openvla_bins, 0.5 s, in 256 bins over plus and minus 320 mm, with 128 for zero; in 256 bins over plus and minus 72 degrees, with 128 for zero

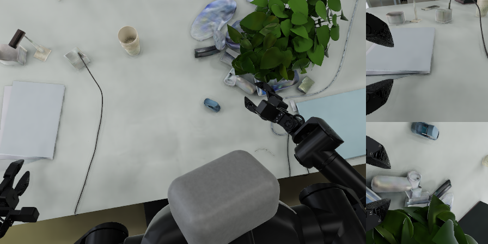R 261 -118 1093, -39 -54 74, 51 -80 -32, 56. L -582 165 1049, 6 -64 76, -5 76 65, 60. Camera 1130, 0 -17 -98

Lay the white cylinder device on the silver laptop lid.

124 125 129 129 128 127 157 128 128 128 128 128 128 166
